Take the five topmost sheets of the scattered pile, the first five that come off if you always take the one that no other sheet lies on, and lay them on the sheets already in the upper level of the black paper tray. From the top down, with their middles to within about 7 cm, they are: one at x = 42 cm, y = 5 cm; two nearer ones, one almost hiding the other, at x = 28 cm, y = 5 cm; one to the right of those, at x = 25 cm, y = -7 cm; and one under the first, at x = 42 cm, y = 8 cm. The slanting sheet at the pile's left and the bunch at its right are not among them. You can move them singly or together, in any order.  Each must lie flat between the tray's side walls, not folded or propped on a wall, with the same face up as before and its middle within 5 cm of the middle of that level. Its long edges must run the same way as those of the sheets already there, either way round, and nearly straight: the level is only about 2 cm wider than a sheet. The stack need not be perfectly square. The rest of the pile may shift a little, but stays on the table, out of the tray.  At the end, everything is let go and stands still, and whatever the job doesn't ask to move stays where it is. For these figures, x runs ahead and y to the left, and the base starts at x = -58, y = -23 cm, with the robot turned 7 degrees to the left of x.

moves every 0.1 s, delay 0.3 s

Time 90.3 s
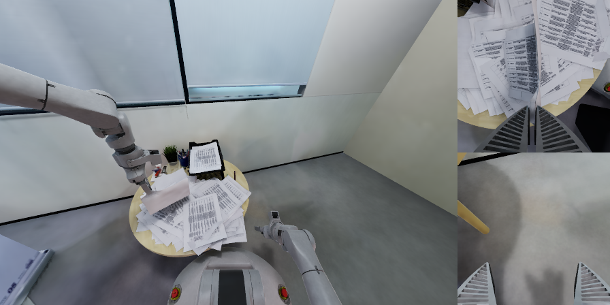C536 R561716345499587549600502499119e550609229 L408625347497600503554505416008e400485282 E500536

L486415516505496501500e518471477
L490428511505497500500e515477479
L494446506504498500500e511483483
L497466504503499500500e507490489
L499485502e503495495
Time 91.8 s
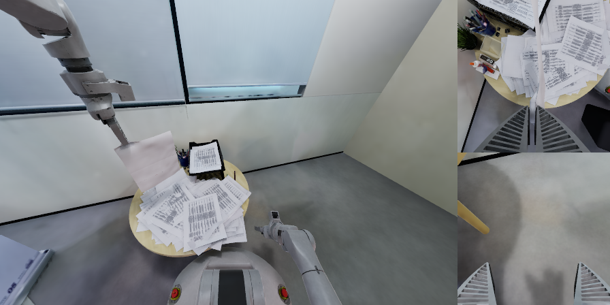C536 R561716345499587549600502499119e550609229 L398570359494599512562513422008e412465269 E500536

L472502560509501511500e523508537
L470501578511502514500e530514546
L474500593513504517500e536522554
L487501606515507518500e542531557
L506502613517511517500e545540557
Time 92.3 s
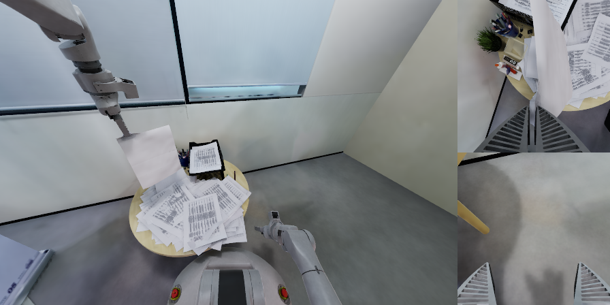C536 R561716345499587549600502499119e550609229 L389569378483596523560529425008e419467279 E500536

L528504615518514516500e547549553
L550507612519516514500e547556546
L571512603519517511500e546560539
L585516588518517507500e543560530
L590518569515516504500e538557521
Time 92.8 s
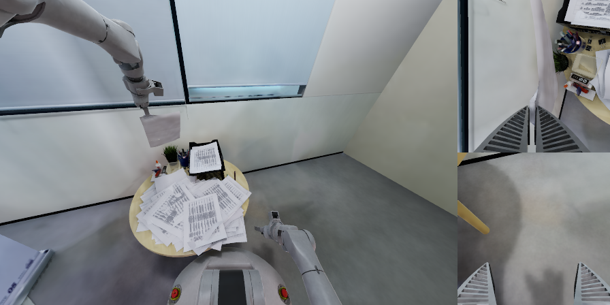C536 R561716345499587549600502499119e550609229 L389565433465576555535565433008e438484303 E500536

L584517550513514502500e531549513
L566516533510511501500e523538507
L543512518505507500500e514524504
L518508506501503500500e505512502
L502505501
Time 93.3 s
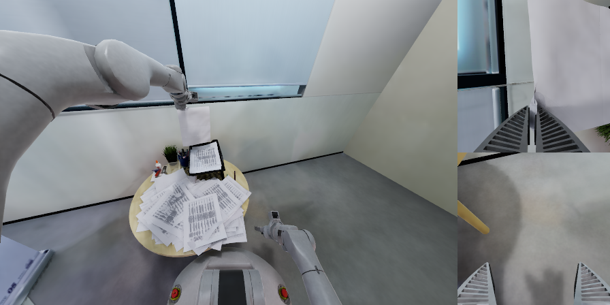C536 R561716345499587549600502499119e550609229 L428568470477552582513585450008e456508315 E500536

L500504499
L501504499
L500504499
hold
hold
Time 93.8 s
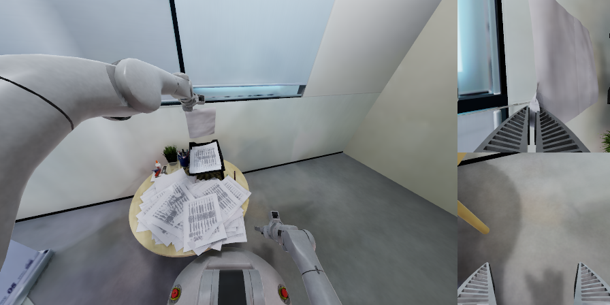C536 R561716345499587549600502499119e550609229 L435570473480550584511587451008e459513316 E500536

hold
hold
hold
hold
hold
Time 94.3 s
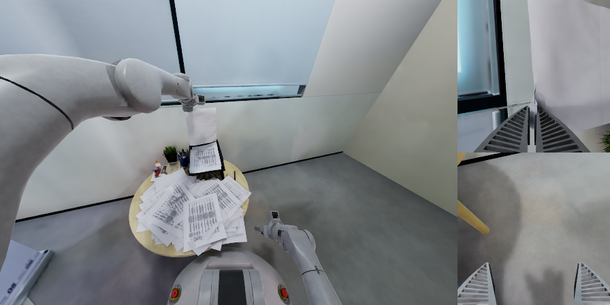C536 R561716345499587549600502499119e550609229 L435570473480550584511587451008e459513316 E500536

hold
hold
hold
hold
hold
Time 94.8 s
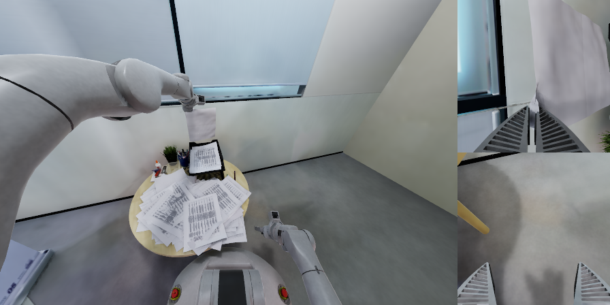C536 R561716345499587549600502499119e550609229 L435570473480550584511587451008e459513316 E500536

hold
hold
hold
hold
hold
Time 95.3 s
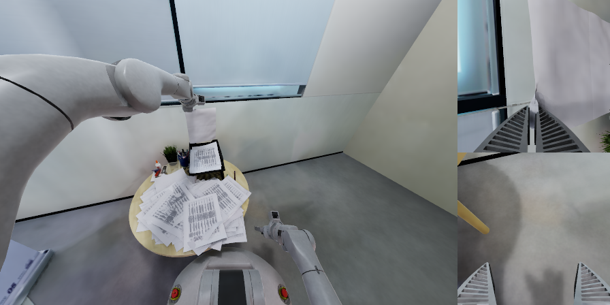C536 R561716345499587549600502499119e550609229 L435570473480550584511587451008e459513316 E500536

hold
hold
hold
hold
hold
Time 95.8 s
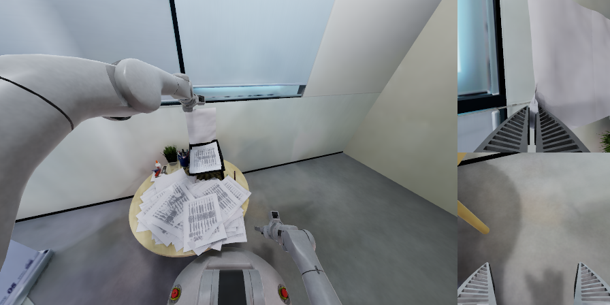C536 R561716345499587549600502499119e550609229 L435570473480550584511587451008e459513316 E500536

hold
hold
hold
hold
hold
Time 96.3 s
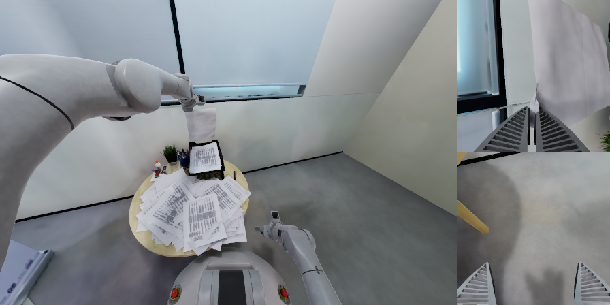C536 R561716345499587549600502499119e550609229 L435570473480550584511587451008e459513316 E500536

hold
hold
hold
hold
hold
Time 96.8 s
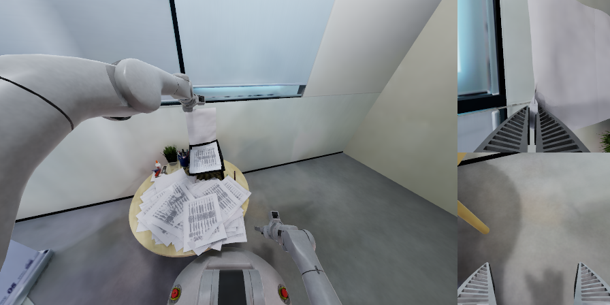C536 R561716345499587549600502499119e550609229 L435570473480550584511587451008e459514316 E500536

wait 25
L500505500
L499511500
L499516500
L500517499
L501513500e494502501
L501513500e495503502
L492516498499498500500
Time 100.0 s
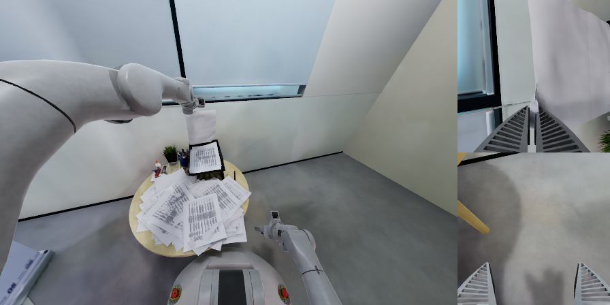C536 R561716345499587549600502499119e550609229 L435574473480550584511587451008e459515317 E500536

L496516499
L500515499499499500500
L502516499
L503512494
L504510489
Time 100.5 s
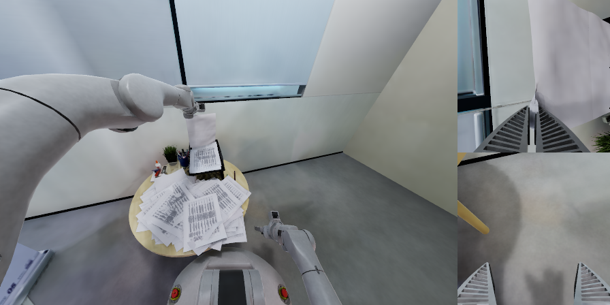C536 R561716345499587549600502499119e550609229 L434581473480550584511586451008e458518317 E500536

L502504487500499499500
L501501488
L502502488499500500500
L502502488
L502502489
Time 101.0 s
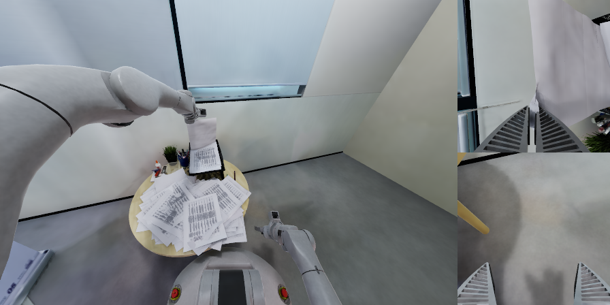C536 R561716345499587549600502499119e550609229 L436588468479551583512586450008e456514317 E500536

L502503488
L501500493e491491498
L501501494e491494499
L498506491
L500509489
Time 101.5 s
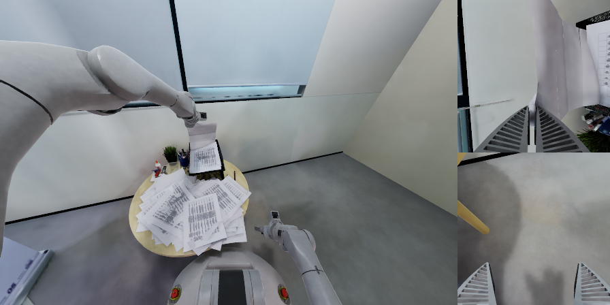C536 R561716345499587549600502499119e550609229 L438591462480552583512585449008e453507316 E500536

L502507490499499500500
L502507490
L503506490
L503507490
L502507490
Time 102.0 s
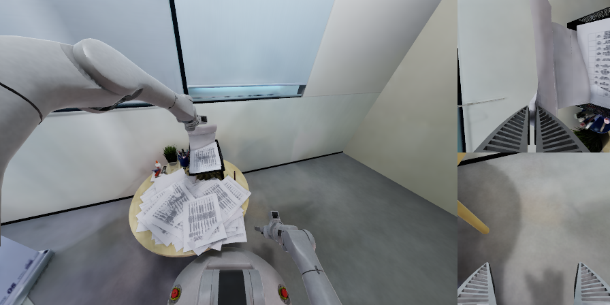C536 R561716345499587549600502499119e550609229 L438595458479553582513585449008e450505315 E500536

L502507490499500499500
L502507490
L502506490
L502508490
L502508490
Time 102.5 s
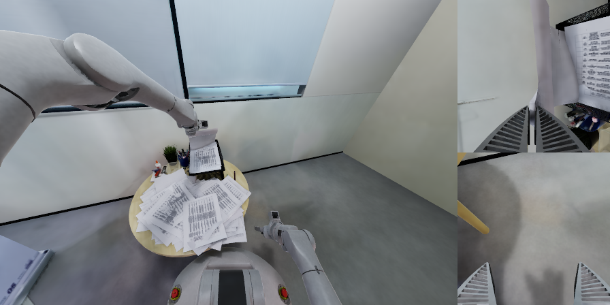C536 R561716345499587549600502499119e550609229 L440600452479554582513584448008e448504315 E500536

L502508490
L503508490
L503508490499500500500
L502509490
L502508491
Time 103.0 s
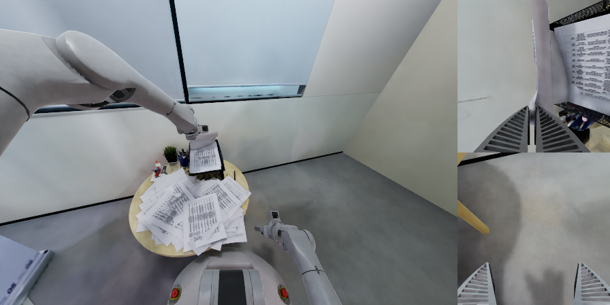C536 R561716345499587549600502499119e550609229 L441605447479554582513584448008e446503315 E500536

L502508490
L502510490
L502511489499500500500
L503511489
L503511490
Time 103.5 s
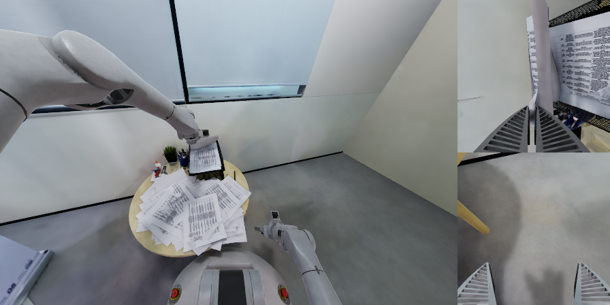C536 R561716345499587549600502499119e550609229 L442610442479555581513584447008e445503315 E500536

L502512490
L502512490499500499500
L502512489
L503511490
L504512490
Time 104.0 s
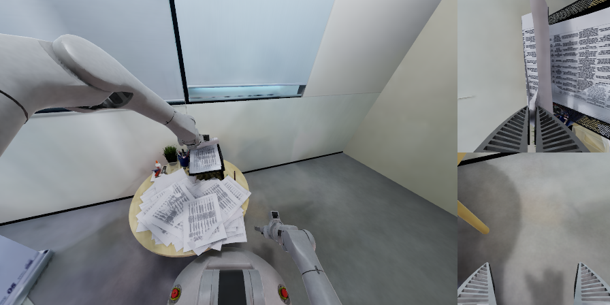C536 R561716345499587549600502499119e550609229 L443615437479555581513583446008e444504315 E500536

L503512490499500500500
L502512490
L502511490
L502512490
L503513490499500500500
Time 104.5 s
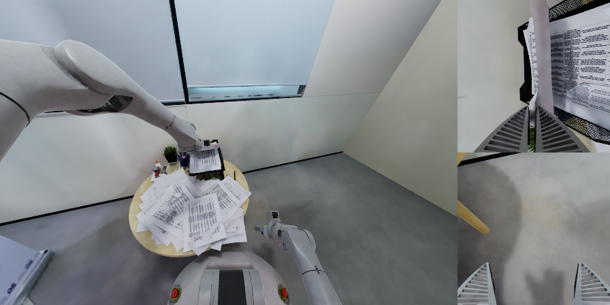C536 R561716345499587549600502499119e550609229 L444621432480556580514583445008e443506315 E500536

L503513490
L503512490
L502512490499500500500
L502512490
L502512490
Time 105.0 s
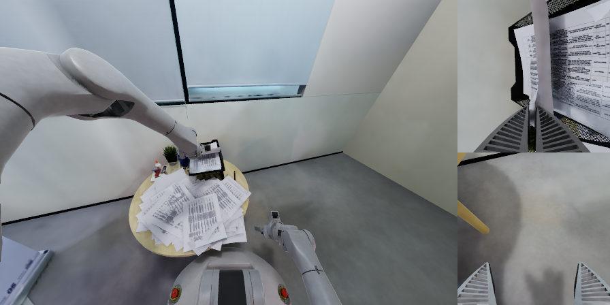C536 R561716345499587549600502499119e550609229 L445627428480557580514582445008e443508316 E500536

L503512489499500500500
L503512489
L502512490
L502512490499500499500
L503504489499500499514
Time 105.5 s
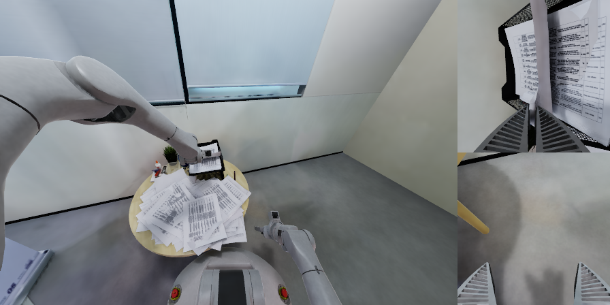C536 R561716345499587549600502499119e550609229 L446632423480558579514582444008e443510316 E500536

L504496488500500499512
L504490489500500500508
L502492495
L502491495
L502490492
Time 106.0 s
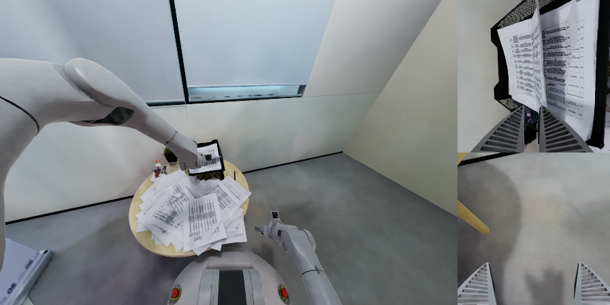C536 R561716345499587549600502499119e550609229 L447635417480559578514581443019e441511316 E500536

L503488490
L503487490
L503488490
L503488490
L502490492
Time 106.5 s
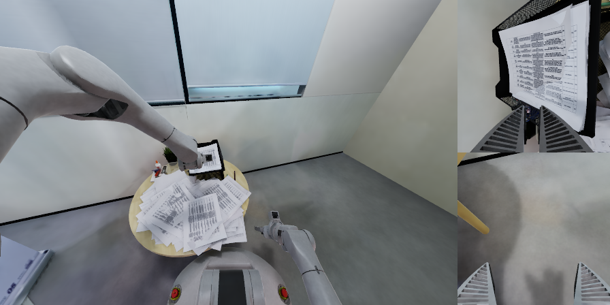C536 R561716345499587549600502499119e550609229 L448632412480559578514581442019e440507315 E500536

L501493497
L500496501
L500497502
L500497501
L500497501
